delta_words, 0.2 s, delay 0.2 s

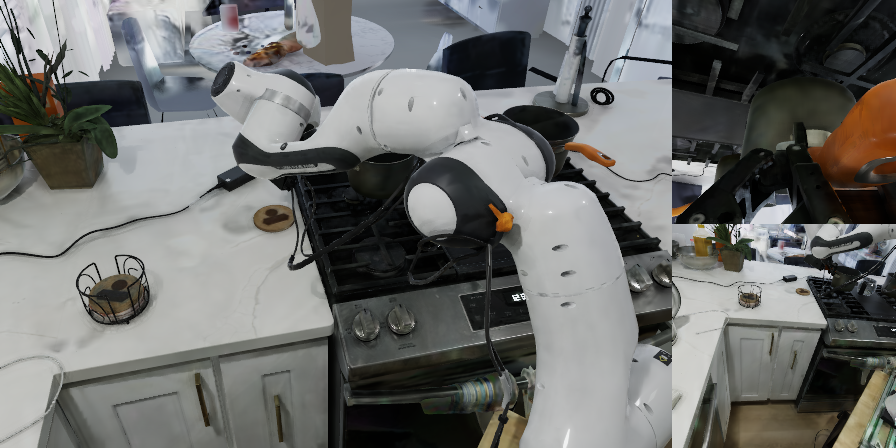R -2 604 990, 55 73 40, -59 0 80, 27. Camera 767, 0 62 79, 100 -1 0

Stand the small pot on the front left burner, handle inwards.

R right 4 up 16 tipaway 1 tipright 1 close 26
